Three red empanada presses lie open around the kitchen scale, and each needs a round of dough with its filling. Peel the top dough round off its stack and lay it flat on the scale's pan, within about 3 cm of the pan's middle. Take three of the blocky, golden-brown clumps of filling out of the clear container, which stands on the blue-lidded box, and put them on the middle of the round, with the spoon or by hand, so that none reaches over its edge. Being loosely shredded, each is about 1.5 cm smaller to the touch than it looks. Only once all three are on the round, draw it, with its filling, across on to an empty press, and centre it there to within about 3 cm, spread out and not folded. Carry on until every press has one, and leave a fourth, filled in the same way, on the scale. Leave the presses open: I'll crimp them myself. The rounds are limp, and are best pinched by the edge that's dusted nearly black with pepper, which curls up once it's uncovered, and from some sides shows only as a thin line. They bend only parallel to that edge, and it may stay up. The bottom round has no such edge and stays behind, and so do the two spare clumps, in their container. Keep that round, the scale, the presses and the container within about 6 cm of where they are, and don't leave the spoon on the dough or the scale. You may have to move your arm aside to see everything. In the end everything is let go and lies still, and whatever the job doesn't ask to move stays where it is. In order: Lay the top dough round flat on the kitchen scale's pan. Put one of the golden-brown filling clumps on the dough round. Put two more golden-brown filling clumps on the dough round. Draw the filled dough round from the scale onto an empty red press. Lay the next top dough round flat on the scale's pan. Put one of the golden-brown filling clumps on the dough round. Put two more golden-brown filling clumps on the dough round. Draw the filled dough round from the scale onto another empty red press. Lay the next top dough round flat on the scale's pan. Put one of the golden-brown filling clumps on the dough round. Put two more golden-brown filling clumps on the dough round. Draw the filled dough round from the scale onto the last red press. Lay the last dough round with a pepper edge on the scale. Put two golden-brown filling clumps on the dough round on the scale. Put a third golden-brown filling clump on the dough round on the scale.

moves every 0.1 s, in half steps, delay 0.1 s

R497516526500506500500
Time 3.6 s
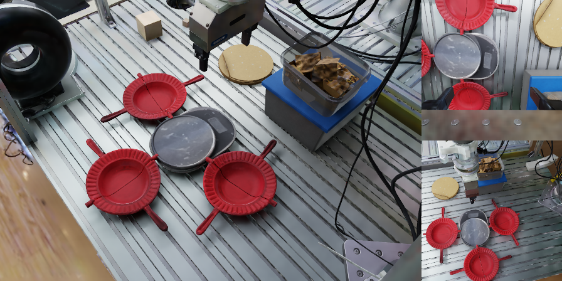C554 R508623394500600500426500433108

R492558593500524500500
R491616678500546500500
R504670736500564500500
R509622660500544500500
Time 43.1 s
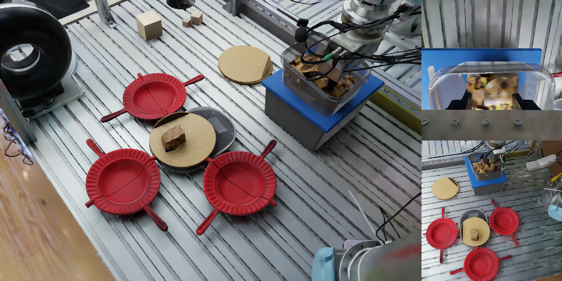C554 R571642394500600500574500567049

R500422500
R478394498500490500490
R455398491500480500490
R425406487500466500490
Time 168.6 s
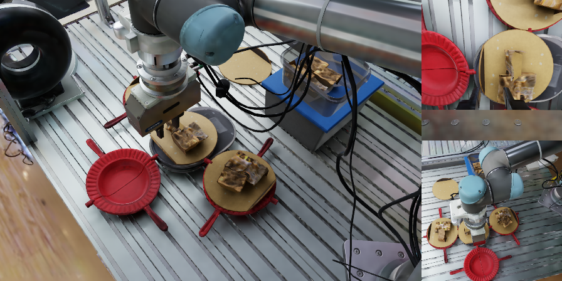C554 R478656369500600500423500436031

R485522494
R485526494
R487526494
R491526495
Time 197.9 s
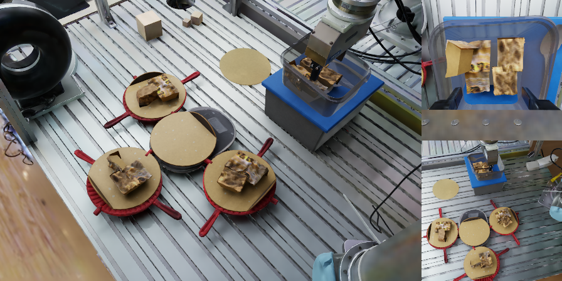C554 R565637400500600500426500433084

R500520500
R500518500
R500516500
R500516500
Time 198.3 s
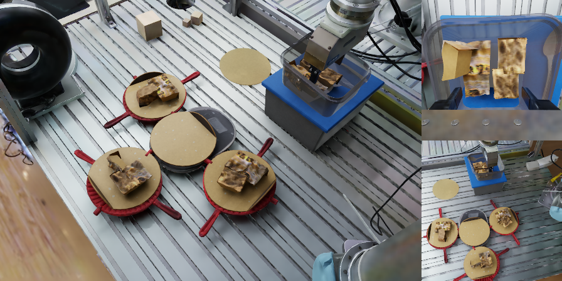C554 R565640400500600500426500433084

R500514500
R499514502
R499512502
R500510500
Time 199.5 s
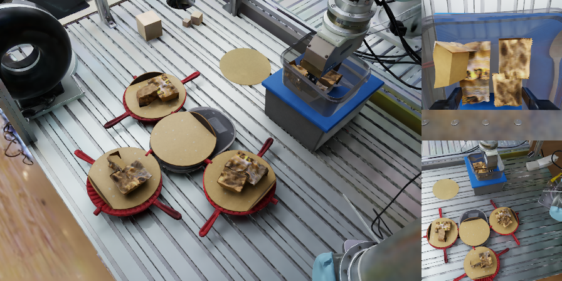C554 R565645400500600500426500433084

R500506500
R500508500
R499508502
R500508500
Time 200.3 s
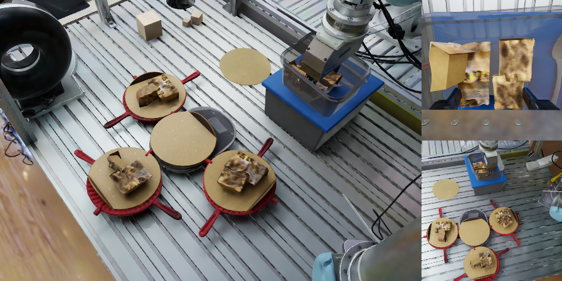C554 R565646400500600500426500433084

hold
R500502500
R500504500
R500506500
R500506500
R500506500
R500506500
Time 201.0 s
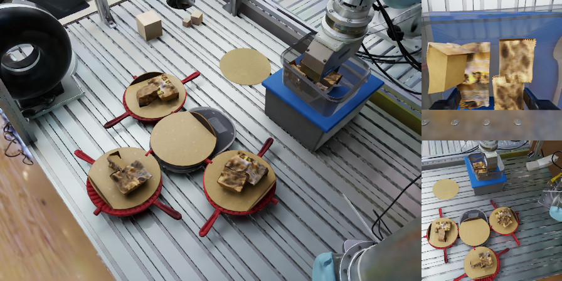C554 R565647400500600500426500433084

R500506500
hold
hold
hold
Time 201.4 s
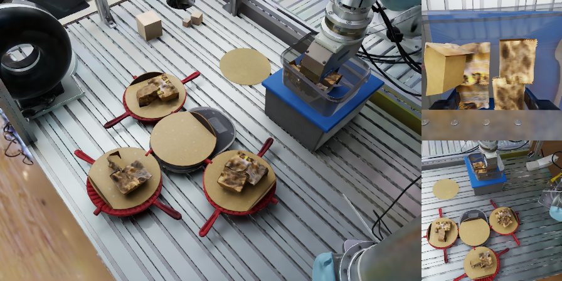C554 R565648400500600500426500433084

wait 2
R500500500500500500460
R500500500500500500460
R500500500500500500460
R500500500500500500460
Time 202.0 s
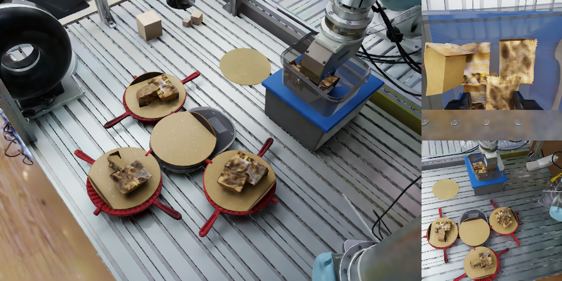C554 R565648400500600500426500433052

R500500500500500500460
R500500500500500500460
R500500500500500500460
R500468500
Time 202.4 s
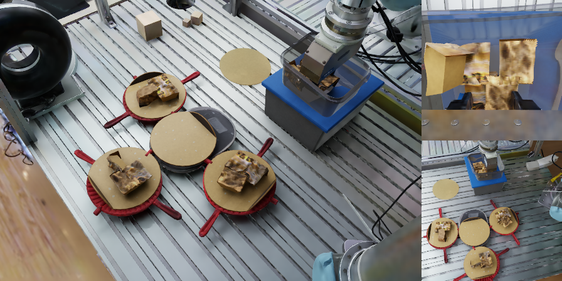C554 R565648400500600500426500433049

R500436500
R499402502
R500394500
R478396496
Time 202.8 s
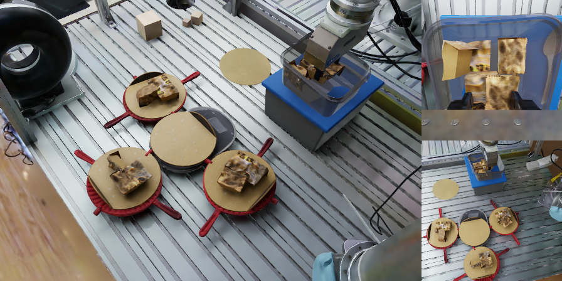C554 R565637400500600500426500433049

R457404490500502500490
R432416485
R424424483500504500490
R418430481
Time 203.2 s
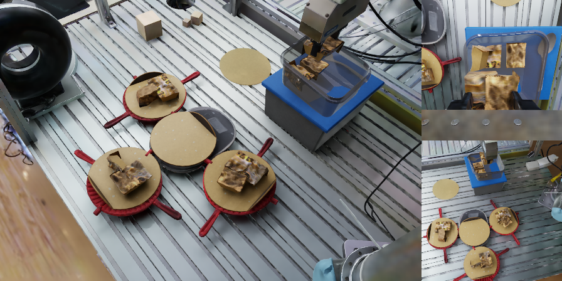C554 R557620398500600500425500434049

R420430481500506500490
R449454488
R478480496
hold
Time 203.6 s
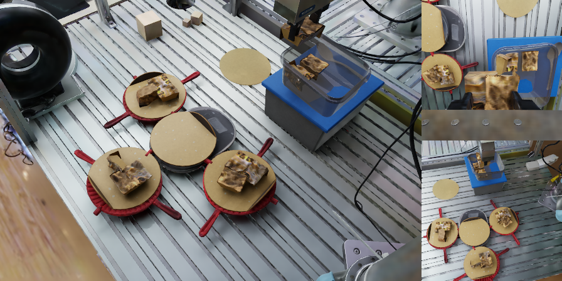C554 R545609395500600500423500436048

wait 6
R474520503
R403570512
R312638505
R241692474
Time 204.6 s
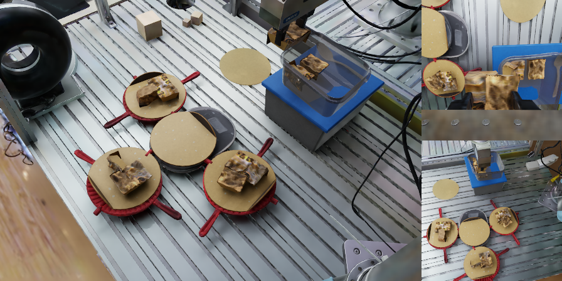C554 R534617397500600500423500436048

R322634468
R328636439
R339634421
R339638409
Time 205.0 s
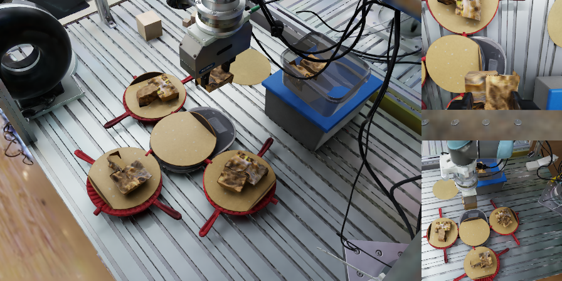C554 R498644390500600500423500436048

R430564453
R485516487
hold
hold
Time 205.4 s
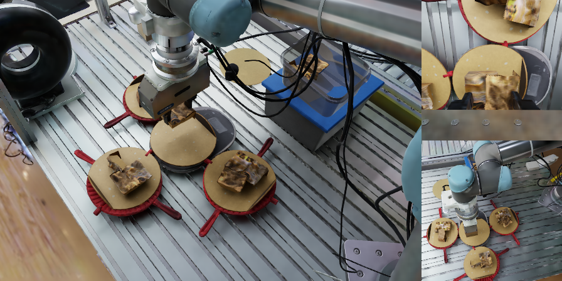C554 R483657381500600500423500436048

hold
R502514501
R502526501
R500522500
R500522500
R500524500
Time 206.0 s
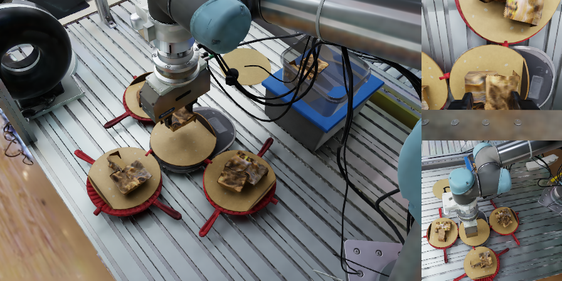C554 R483660381500600500423500436048

R500522500
R500520500
R498522499
R500522500
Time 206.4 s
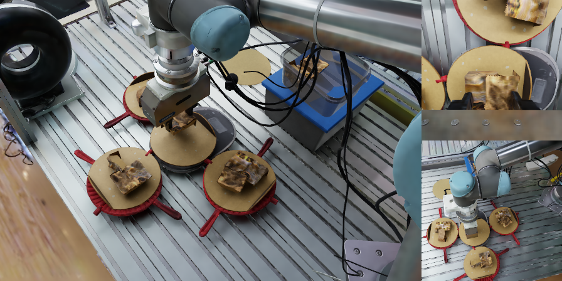C554 R483664381500600500423500436048

R500516500
R500508500500500500515
R498504499500500500515
R498500499500500500511
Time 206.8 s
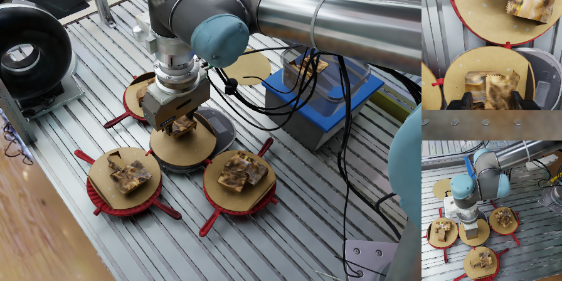C554 R483667381500600500423500436055

hold
hold
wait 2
R504462501
R509424505
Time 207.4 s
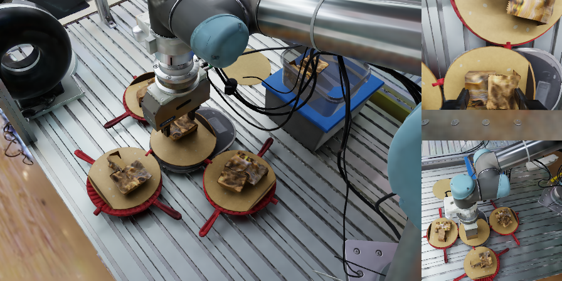C554 R483666381501600499423500436061

R537398517502498501479
R563402526502498501479
R586410535502496501488
R588414535
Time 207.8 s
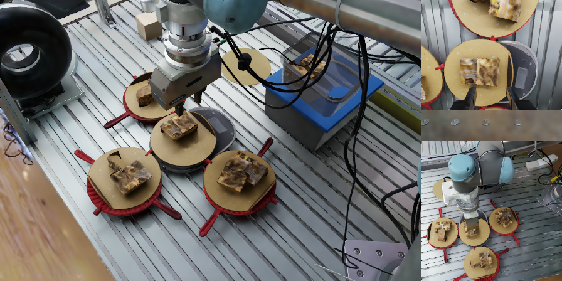C554 R491650384500600500424500435042

R591416538
R591416538500498500500
R591416538
R592418536
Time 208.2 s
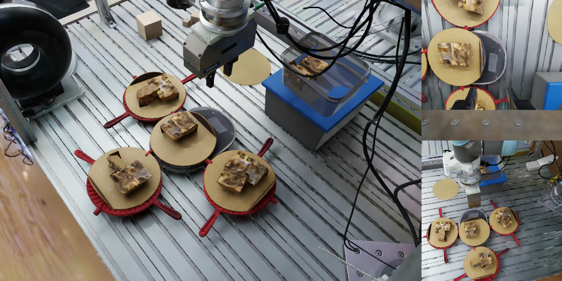C554 R507635390501600500425500434041

R558446523
R524478509
hold
hold
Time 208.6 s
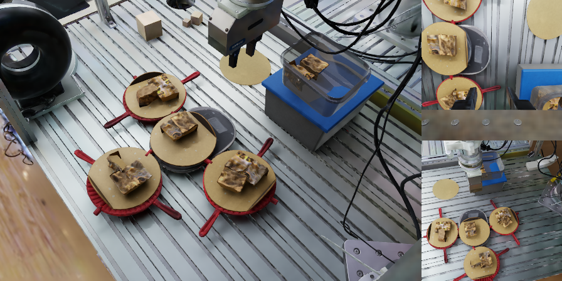C554 R517626394500600500425500434041

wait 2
R527500516
R593500553
R676502590
R730502599
R728502577
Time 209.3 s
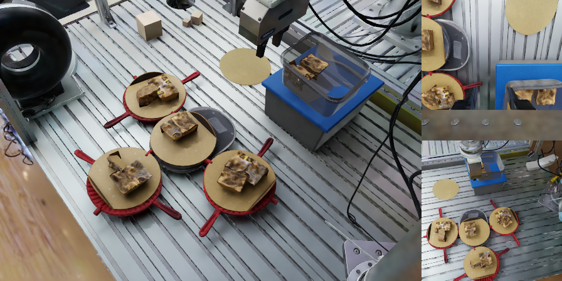C554 R537626405500600500425500434041

R665502547
R580502519
R522500504
R502500501
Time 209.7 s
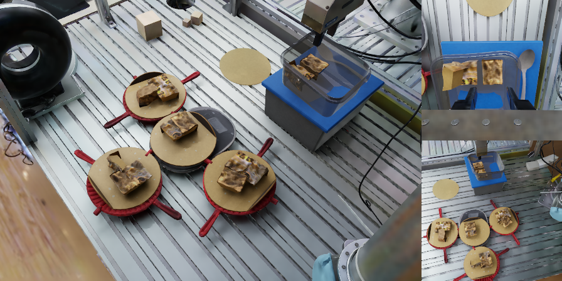C554 R563627413500600500425500434041

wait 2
R499512502500498500500
R499524502
R499524502
R500524500
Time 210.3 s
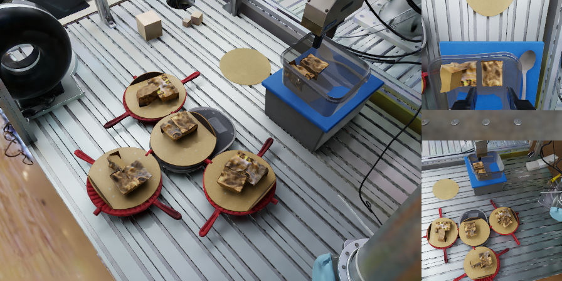C554 R563629413500600500426500433041

R500526500
R500532500
R499528502
R500526500
